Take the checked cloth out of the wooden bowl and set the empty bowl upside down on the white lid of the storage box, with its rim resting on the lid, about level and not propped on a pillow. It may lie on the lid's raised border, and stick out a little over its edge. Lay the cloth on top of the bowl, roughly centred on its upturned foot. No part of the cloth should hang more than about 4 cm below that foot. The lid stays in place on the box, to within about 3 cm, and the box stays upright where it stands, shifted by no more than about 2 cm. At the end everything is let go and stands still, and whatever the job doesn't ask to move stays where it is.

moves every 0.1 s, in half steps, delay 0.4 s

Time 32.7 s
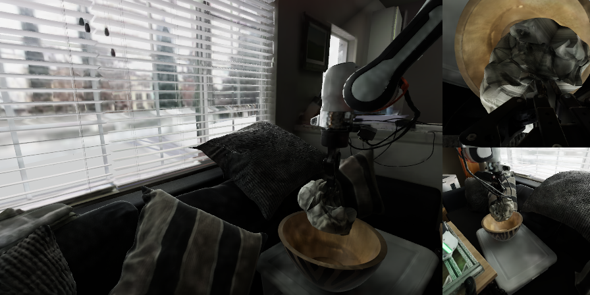C513 R584569407498600497440496420011e656432347

R540498535
R561494550
R576492557
R585490556
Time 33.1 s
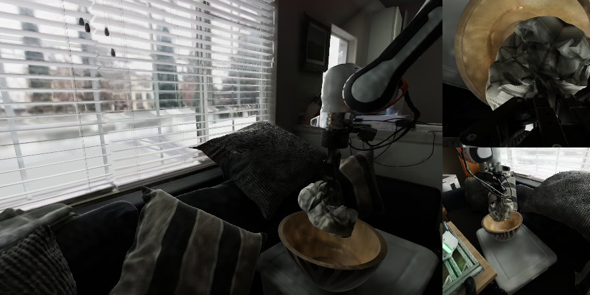C513 R585569407498600497440496420010e656432347

R564490536
R564488532
R568486530
R578486539
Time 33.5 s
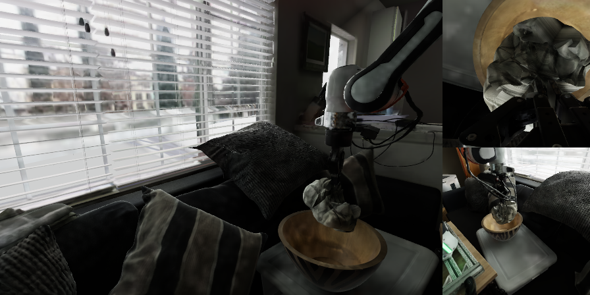C513 R592569415499600497438497421010e657432348

R562486528
R564486528
R568486532
R578486539
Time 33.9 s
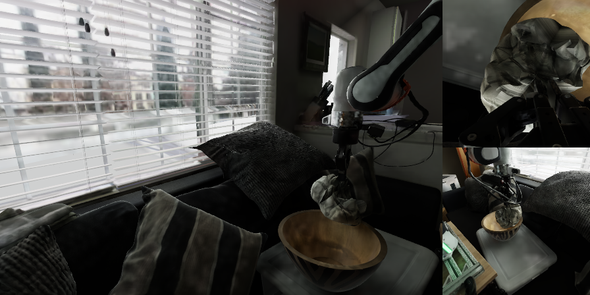C513 R602569422499600497438497421010e659432349

R560488530
R560492534
R562496538
R571500549
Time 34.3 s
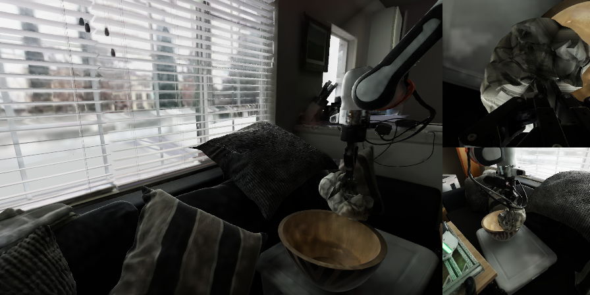C513 R612569428499600497438497421010e661432349

R558500540
R557516542
R555530544
R563542552
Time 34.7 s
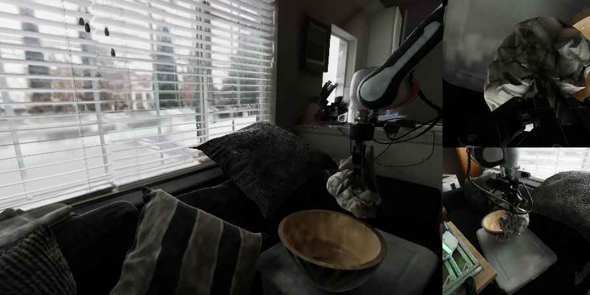C513 R621569433498600497438497421010e662432350

R545534545
R535550540
R528564538
R530578538
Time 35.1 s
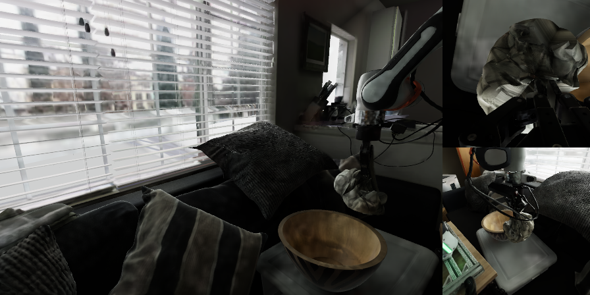C513 R631571438499600496439496421010e662433353

R524562534
R516570529
R508578525
R505592522
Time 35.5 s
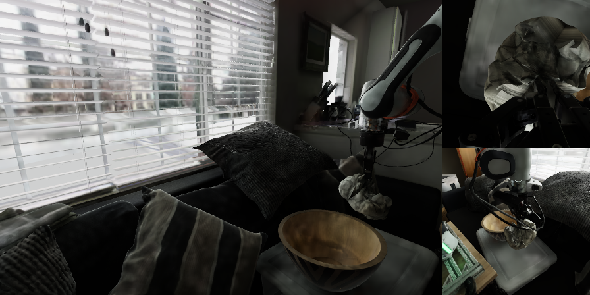C513 R637578442499600496439496421010e657434360

R503574518
R501580516
R499584518
R499594516
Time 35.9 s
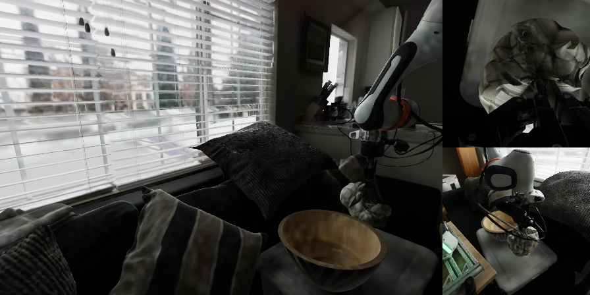C513 R640588445499600496439496421010e650437369

R501574516
R503580514
R501580516
R499582514
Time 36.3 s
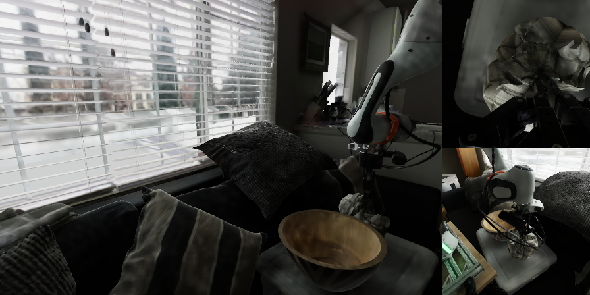C513 R640600445499600496440496420010e642443379

R499574514
R501566512
R501556512
R501546512
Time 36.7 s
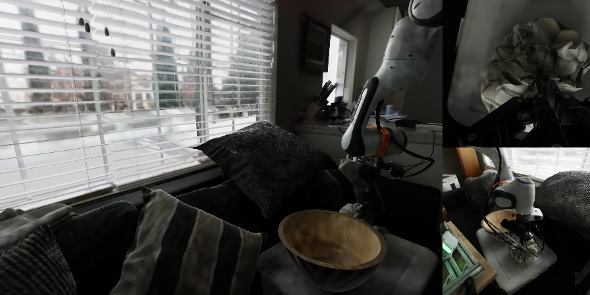C513 R641611445499600495440496420010e639450388

R501538510504502504490
R501530510504502504490
R501526510506502502490
R501524508
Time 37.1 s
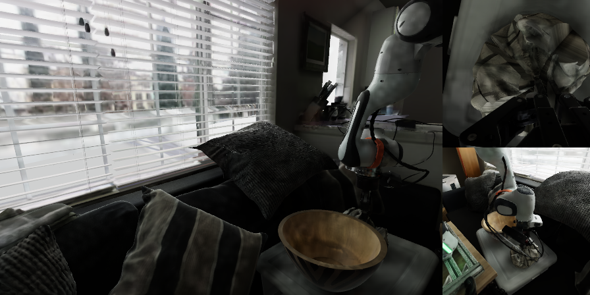C513 R640620445499600495440496420010e638456396

R500526504
R500526502
R502522502
R504518500
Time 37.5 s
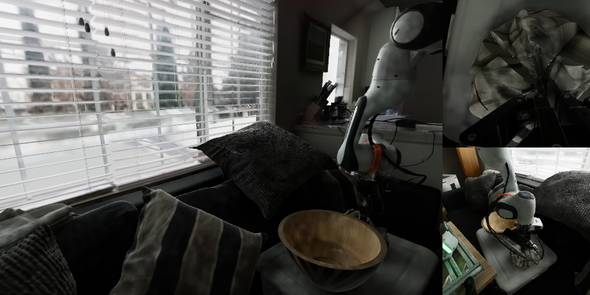C513 R641624446499600495440496420010e638460399

R506514498
R504510496
R504510496
R504508496
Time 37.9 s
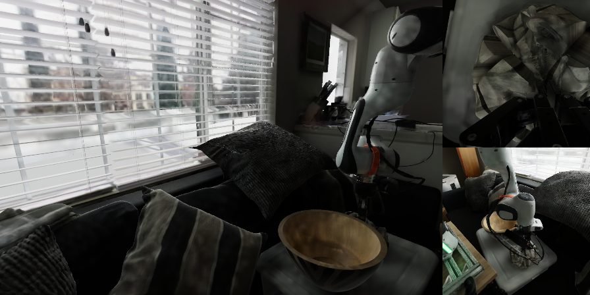C513 R640627447499600496440496420010e638461401

R504506496
R504504496
R502502496
hold
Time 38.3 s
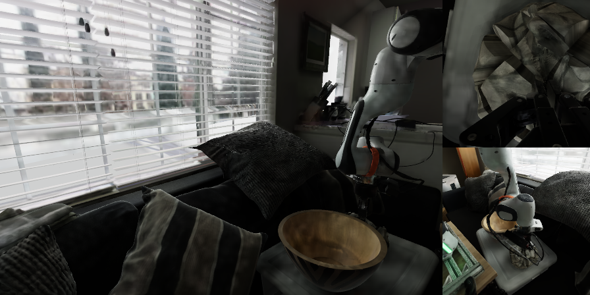C513 R640627447498600497440497420010e638462402

hold
hold
R500500498498500500535
R500500498498500500535
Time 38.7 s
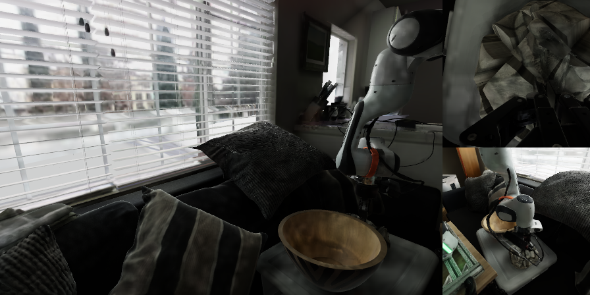C513 R640628447498600498440497420010e639463402

R500500498498500500535
R500500498498500500525
R502502494498500500516
R502502494498500500507
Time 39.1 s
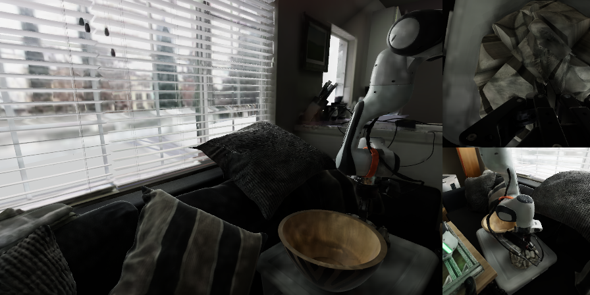C513 R640628447498600498440497420015e639463402

R502502494
R502500494
R502500496
R502500496
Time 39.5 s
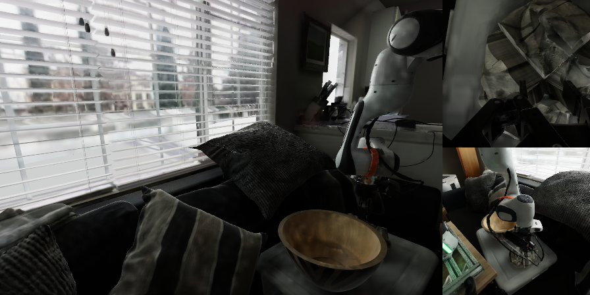C513 R640628447498600498440497420045e639463402

R502500496
R502500496
hold
R502478496498500500525
R502456496498500500525
R500416498500500500523
R496378500502498500513
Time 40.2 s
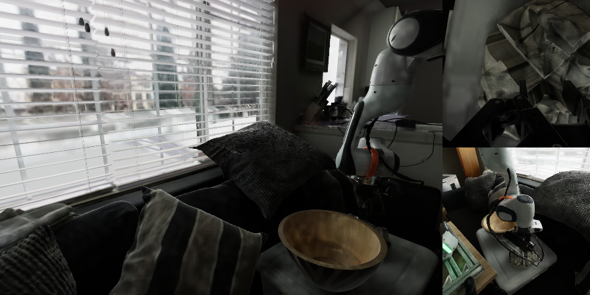C513 R640628447498600498440497420045e639463402

R478350503500500502500
R460332501498500506500
R458366499500502506518
R434382492493502512518
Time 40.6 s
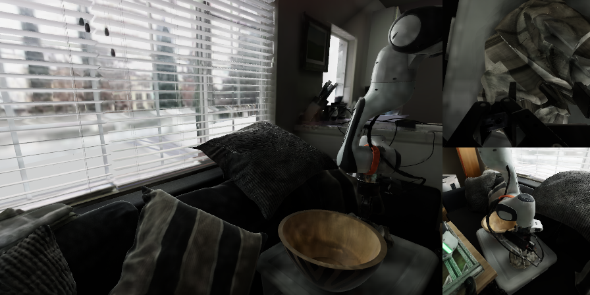C513 R642625446499600495440495420068e638460399

R417396485485504513516
R403414488479504513506
R398428497479504513500
R405442508483502511500
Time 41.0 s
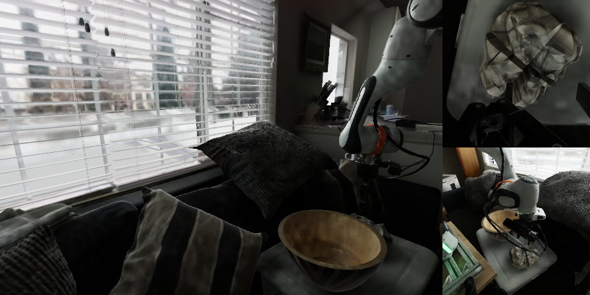C513 R639607447497600492441492420077e639449387

R429458513490502507500
R437466516491504507500
R441472516491504507500
R441474516491504507500
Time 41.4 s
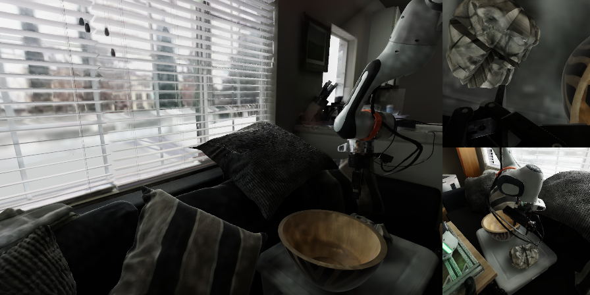C513 R627598442490597480441478422088e641444380

R443478518494506506500
R449480521496506506500
R453482521496506504500
R457482521498506504500
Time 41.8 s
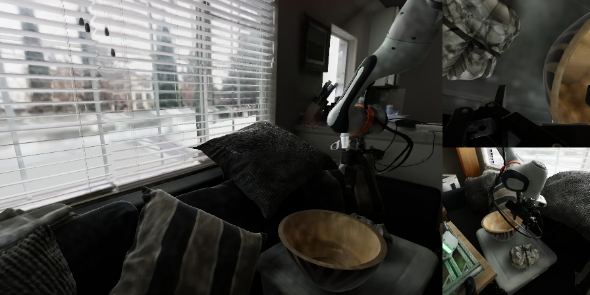C513 R620595440487595473443470424088e640444380

R459482521498506504500
R459482519498506504500
R461482519498504504500
R467484522
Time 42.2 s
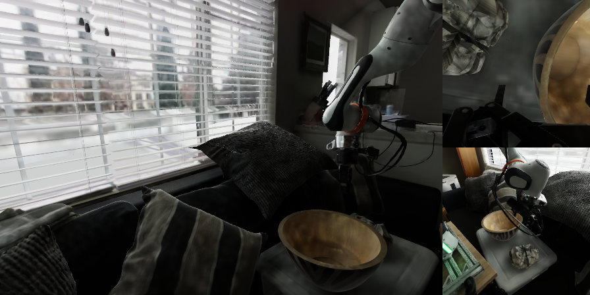C513 R615594440485594469443466425088e639445381

R472484522
R476484523502506502500
R478484523502506502500
R478484523504506502500
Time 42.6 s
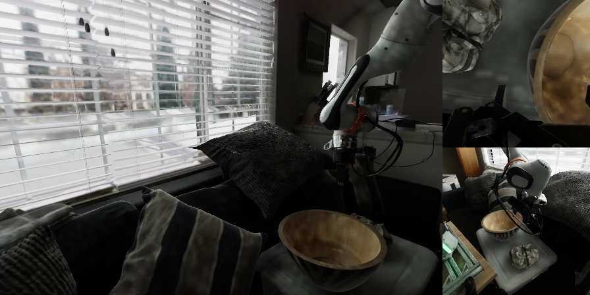C513 R612593439484593466444463426088e638445381

R481486519
R487490511
R496494504
hold
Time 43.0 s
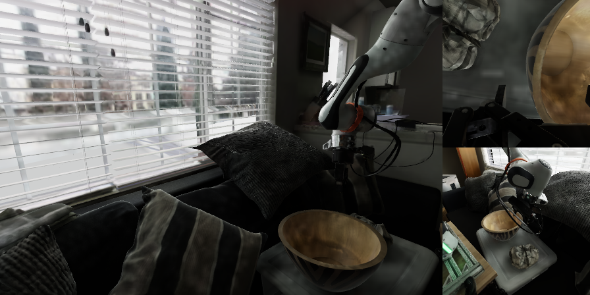C513 R611593440483593466443463427088e638446382

hold
hold
hold
hold
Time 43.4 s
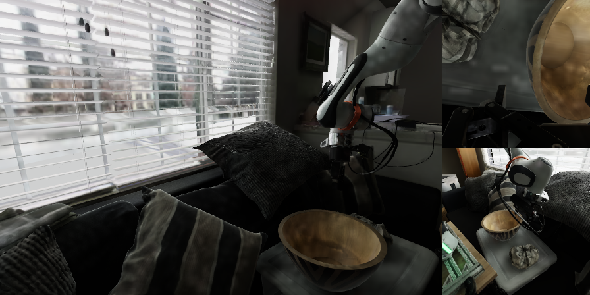C513 R609592442482593467442463427088e638446382

hold
R498510494500500500487
R497524490500500500487
R491552481500500500490
R489578477
R495578484
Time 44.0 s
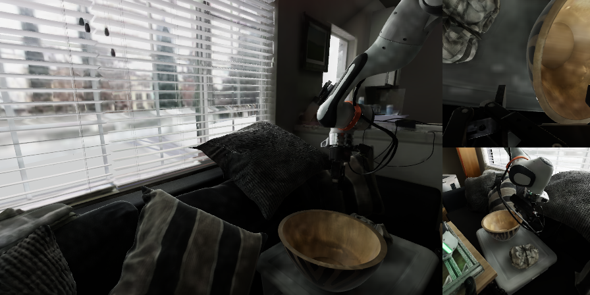C513 R609592442482593467442463427087e638446382

R497588482
R497594482504496498500
R499578488506496500500
R501574488506494500500
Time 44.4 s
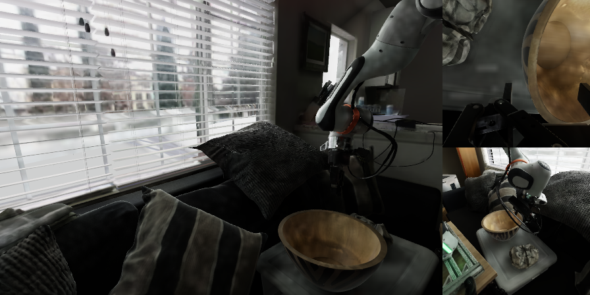C513 R607596439481592466441462429075e637447384

R501568490506494500500
R502556494506496498500
R502550496506496498500
R506536502506496498460
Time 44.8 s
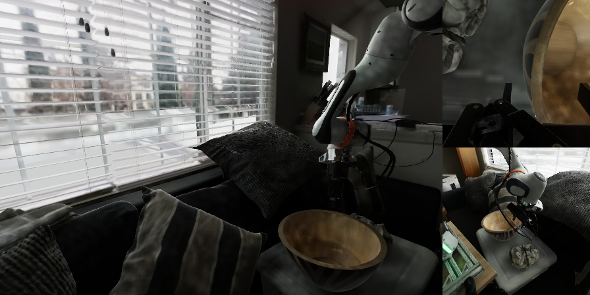C513 R605607436481592466441461429075e633452388

R508526507506496500460
R507518509506496500460
R507514510506496500460
R507514510506494500460
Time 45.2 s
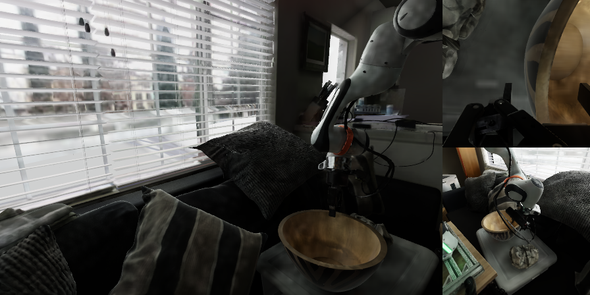C513 R604613433481592466441462429074e630455391

R507514510506494500460
R506514506504496500466
R504512504502498498475
R502508502500500498481
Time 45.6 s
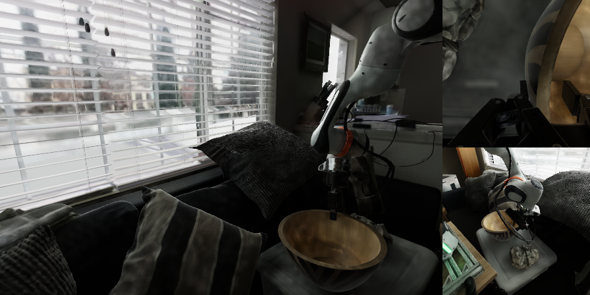C513 R604614433481592466441462429039e630456391

R500506500500500500482
R500506498500500500482
R500506498
R498504498
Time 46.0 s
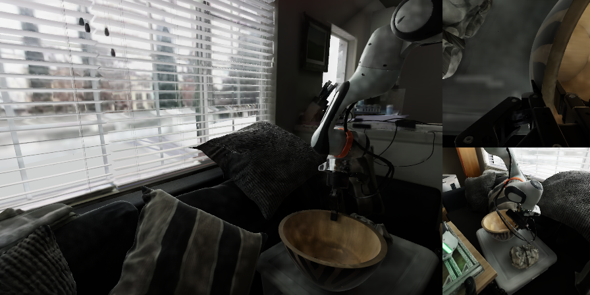C513 R604615434482593468442463427019e630456392

R498504498
R498504498
R496480494
R495454492
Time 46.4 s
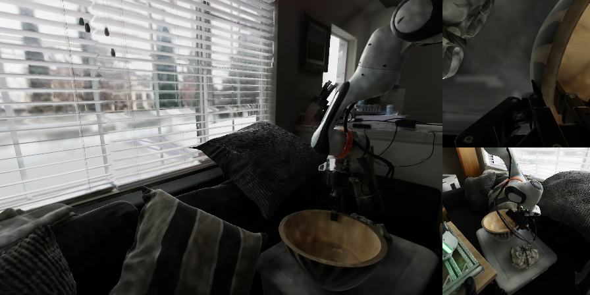C513 R605615435482593468442463427018e630456392

R493410488
R489364483
R491368483
R495382478
R504408470494500502490
R510432469492500499490
R512444471492500497490
R505448478494500500490
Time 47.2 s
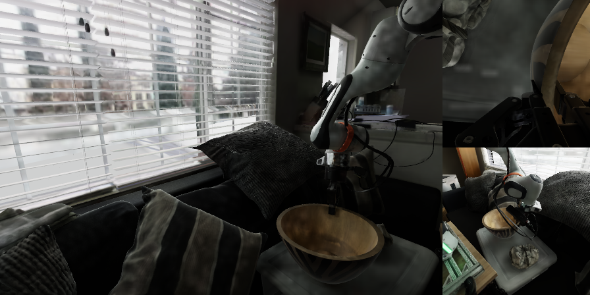C513 R602608436482594471442466426018e631453388

R495452492
R488458501
R487470509
R491484509
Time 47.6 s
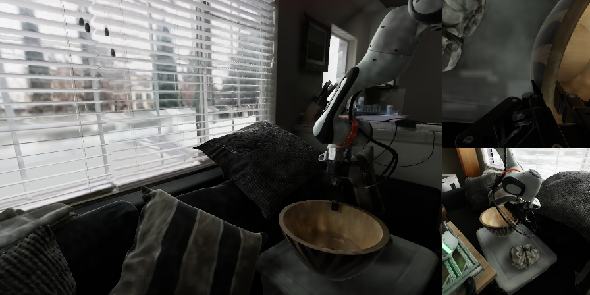C513 R604604433483593468442465427018e633449384

R496498506
R500508504
R502510502
R500510502
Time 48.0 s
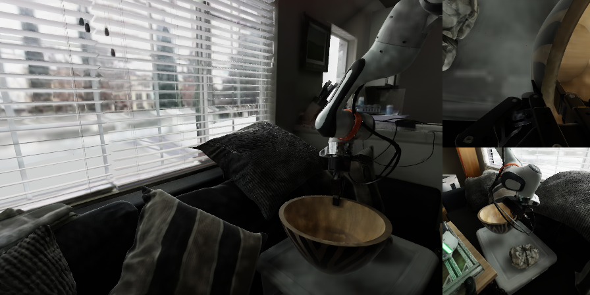C513 R604598432482593467442463427018e636446381

R500510504
R500508506
R500508506
R497506508
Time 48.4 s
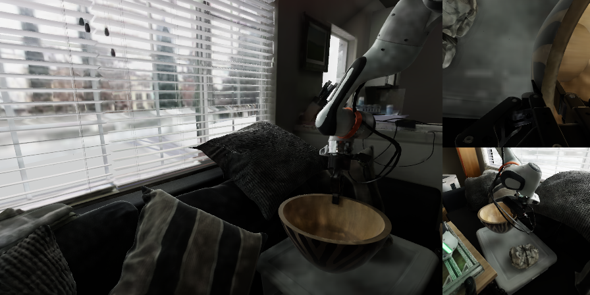C513 R603597432482593468442463427018e636445380

R497504508
R495502510
R495502510
R497502508
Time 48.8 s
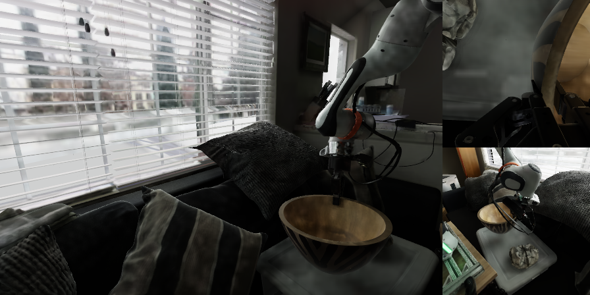C513 R604598431482593467442463427018e636446380

R498502504
hold
hold
hold
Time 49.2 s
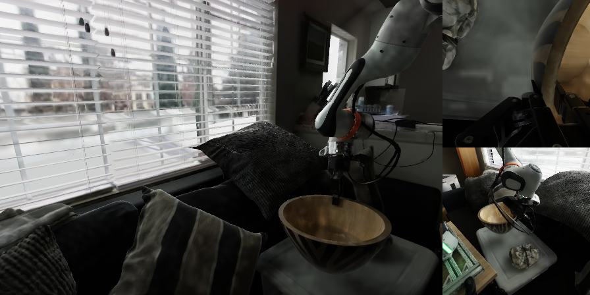C513 R603598432482593467442463427018e636446381

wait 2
R497484492508500497490
R495468486517500491490
R492442471529500484490
R491418455539500479490
R490404443546502477490
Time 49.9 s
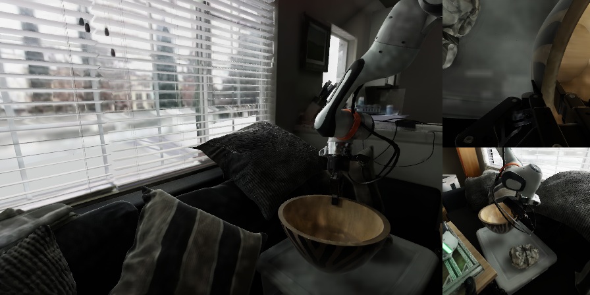C513 R603598433482593468442464427018e635446380

R490400435548502477490
R492406435547504479490
R492414439547504479490
R492424445547504479490
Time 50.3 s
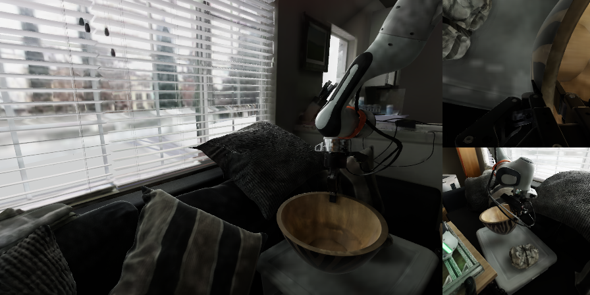C513 R601594433493598482441481421018e637442374

R487430449547504479490
R485434449546504477490
R483436453548502475490
R483442457548502473490
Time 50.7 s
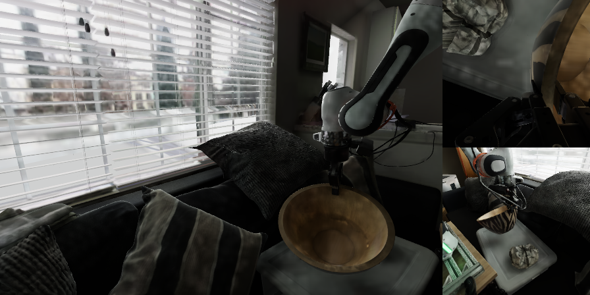C513 R599583425510599505442510419018e645435360

R481446459548500473490
R481452461548500471490
R476456466550498471490
R472460470550498471490
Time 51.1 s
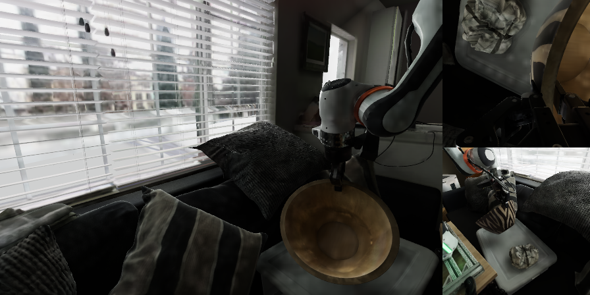C513 R597575418524593527445536425018e650433352

R466468472550498469490
R464480472548498469490
R462488471548496467490
R460496469548496465490
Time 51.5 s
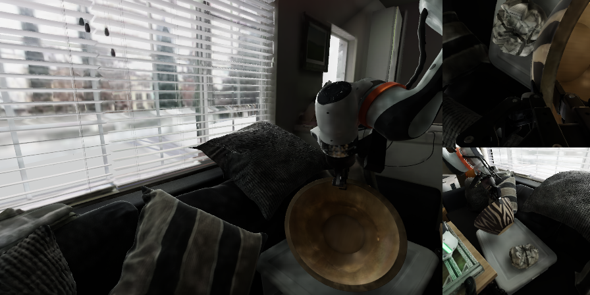C513 R596570410538580547452560436018e648433347

R460500467548498465490
R460508465549498463490
R460512463549498463490
R460518463549496461490
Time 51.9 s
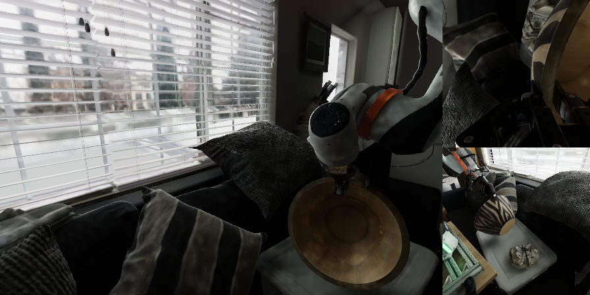C513 R594566404549560563463580452018e637436348

R460524461551496461490
R461530457551496459490
R463534457553498459490
R465540456555498457490
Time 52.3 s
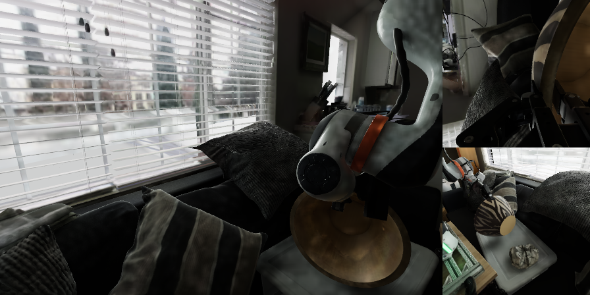C513 R590567398557536573478593471018e618444351

R467544456555500457490
R469546450557500458490
R472548444557502458490
R474552438553502461490
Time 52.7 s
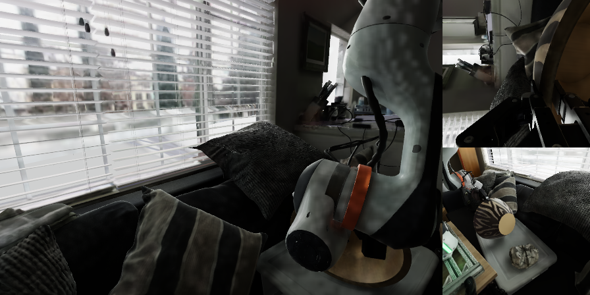C513 R586573391560511579494599491018e598461349

R482554441546504467490
R488550445540504473490
R495546456533506478490
R502542470523508483490
